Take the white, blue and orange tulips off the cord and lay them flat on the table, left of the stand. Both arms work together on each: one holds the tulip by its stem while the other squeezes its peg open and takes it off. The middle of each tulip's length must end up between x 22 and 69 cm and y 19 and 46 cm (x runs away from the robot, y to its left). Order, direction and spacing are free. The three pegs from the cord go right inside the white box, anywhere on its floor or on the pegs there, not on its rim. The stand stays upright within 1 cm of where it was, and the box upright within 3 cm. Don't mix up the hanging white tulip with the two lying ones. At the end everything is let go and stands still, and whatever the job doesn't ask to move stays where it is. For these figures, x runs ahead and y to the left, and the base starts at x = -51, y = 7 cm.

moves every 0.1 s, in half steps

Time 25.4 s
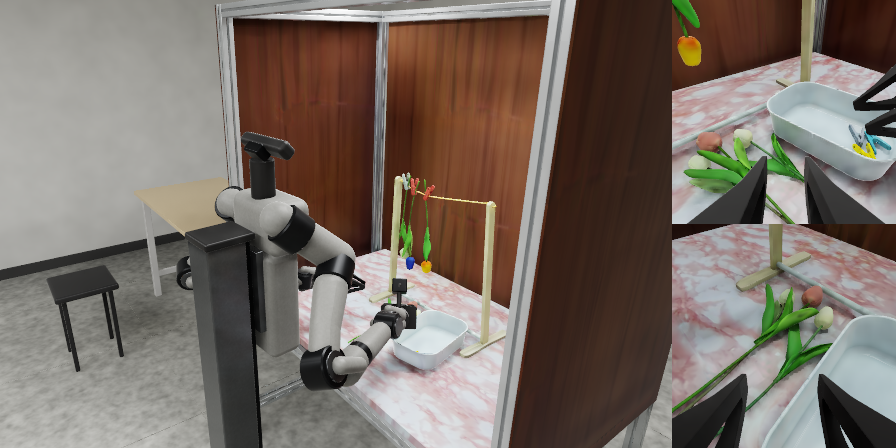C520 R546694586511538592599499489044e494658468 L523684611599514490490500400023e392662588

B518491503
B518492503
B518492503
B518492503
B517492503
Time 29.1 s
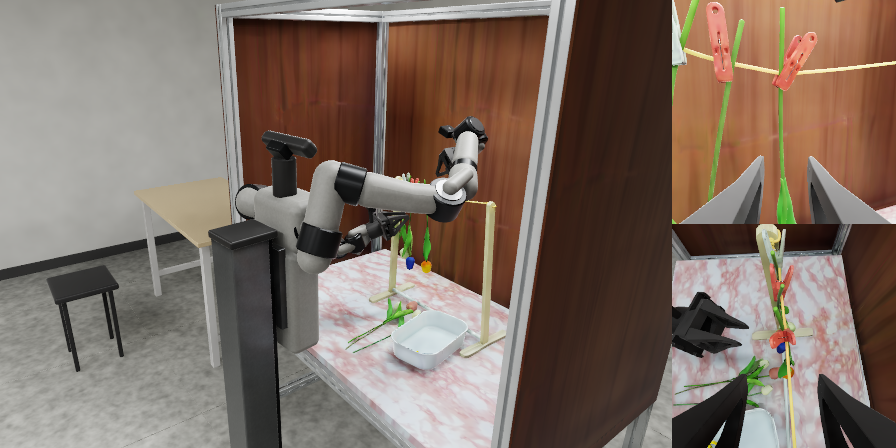C520 R581597631461570559584500555044e561585526 L558633639591466524525499403027e434669600

R504488517500496500500 L507484501
R501492508 L504488501
R499496504e495486503 L504492501
R499496501e497486500 L503494500
R501494501 L503494500
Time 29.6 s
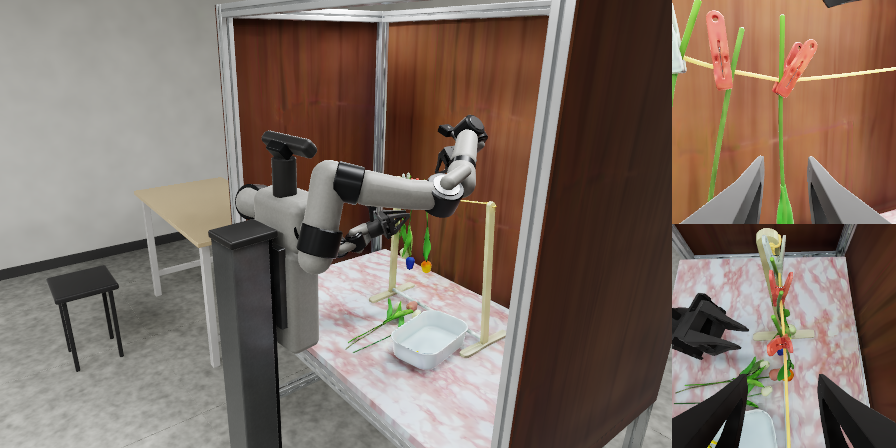C520 R581597632459571558582501557044e560584529 L558632639591466524526499403027e434669600

R503494500 L503494500
R501496501 L503494500
L501496501
R500496500
R500496500
R500496500
R500496500
R500496500
R500496500
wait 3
R499502501 L503498500
R497508503 L507498501
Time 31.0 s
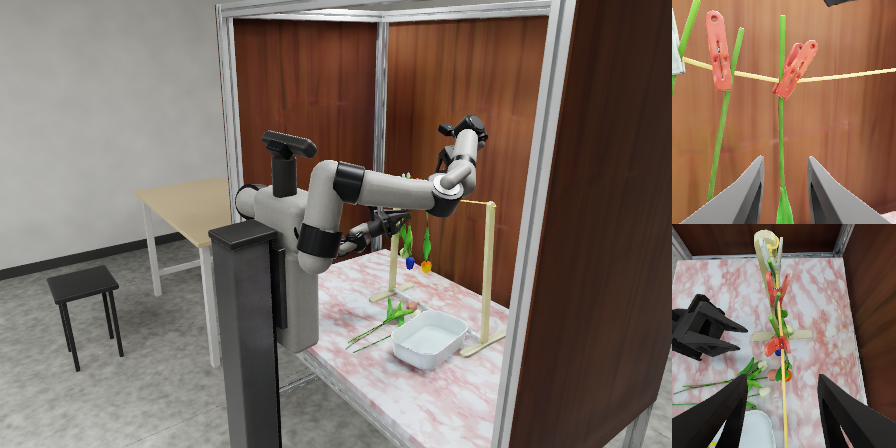C520 R582596633460571559583500556044e560584529 L559632640591466524526499403027e436669601

R492526512500494500500 L523498507
R487542518500490500500 L539498513497500500500
R481556521497490500500 L548496515497500497500
R482558524497492500500e501516514 L551496515497502497500
R482548524500492500500 L548496513
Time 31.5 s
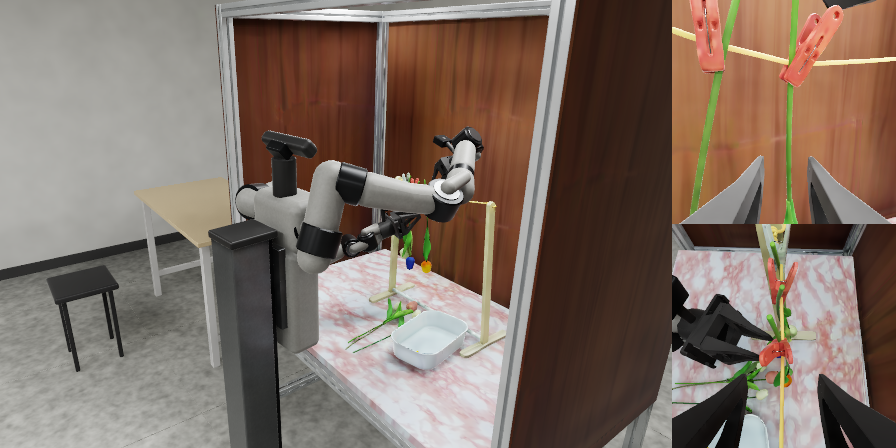C520 R579607637457571556579499561044e561588531 L569635644591468526526497404027e445668602

R482540524500494500500 L545490510
R481532521 L539488505
R481526521 L534490504
R487520515 L524490500
R489514509 L517490499
